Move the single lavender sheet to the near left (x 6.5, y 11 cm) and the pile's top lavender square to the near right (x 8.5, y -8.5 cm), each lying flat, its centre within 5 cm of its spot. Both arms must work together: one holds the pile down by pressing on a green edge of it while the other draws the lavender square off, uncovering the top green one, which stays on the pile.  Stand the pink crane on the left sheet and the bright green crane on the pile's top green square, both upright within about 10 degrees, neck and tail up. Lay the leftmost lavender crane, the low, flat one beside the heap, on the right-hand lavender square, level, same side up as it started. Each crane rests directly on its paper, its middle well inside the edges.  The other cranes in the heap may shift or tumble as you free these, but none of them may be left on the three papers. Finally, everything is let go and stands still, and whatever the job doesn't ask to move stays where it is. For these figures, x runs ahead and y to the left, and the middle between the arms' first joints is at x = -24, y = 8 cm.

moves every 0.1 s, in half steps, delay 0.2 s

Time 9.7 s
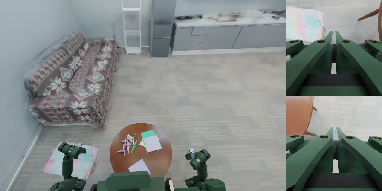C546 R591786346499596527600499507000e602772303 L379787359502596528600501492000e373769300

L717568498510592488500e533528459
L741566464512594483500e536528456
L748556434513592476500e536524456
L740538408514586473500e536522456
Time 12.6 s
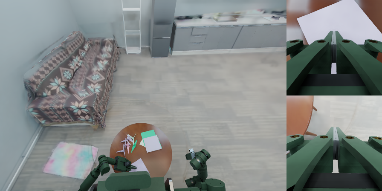C546 R591786346499596527600499507000e602772303 L483815335564577503506500400000e388781276

L475502512
L477502511
L476502510
L474502511
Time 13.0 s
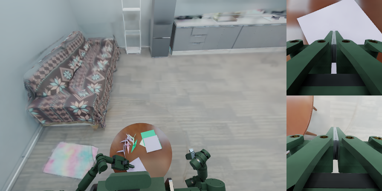C546 R591786346499596527600499507000e602772303 L478815337564577503506500400000e385781277

L475502512
L477502511
L476502510
L476502510
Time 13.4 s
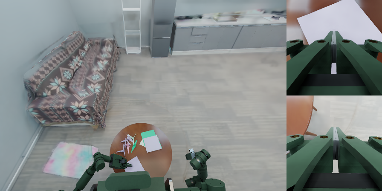C546 R591786346499596527600499507000e602772303 L473815339564577503506500400000e383780278

L484502508
L491496504
L492488502
L495482503
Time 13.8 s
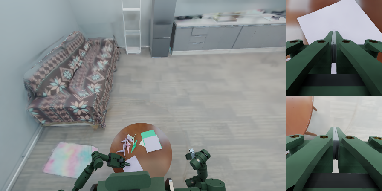C546 R591786346499596527600499507000e602772303 L470815341564577503506500400000e381780279

L499478503
L500476500
L500474500
L501474502
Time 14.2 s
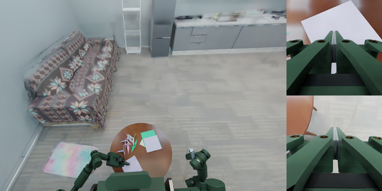C546 R591786346499596527600499507000e602772303 L469812341564577503506500400000e381779281

L501474502
L500486500
hold
hold
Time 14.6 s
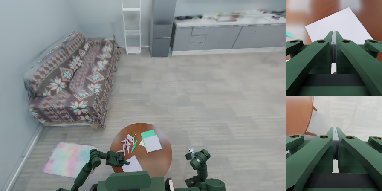C546 R591786346499596527600499507000e602772303 L469806341564577504506500400000e381779283

hold
R496500504e498500501
R479504521500500504500e495500503
R456510542501500511500e487500504
R437514558501502515500e478502506
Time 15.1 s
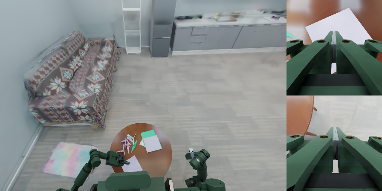C546 R590786347498596527600499507000e601772303 L469806341564577504506500400000e381779283

R422518572500502518500e471500510
R407522584501502520500e465500511
R397526591503504523500e463498511
R392530593501504524500e461498510
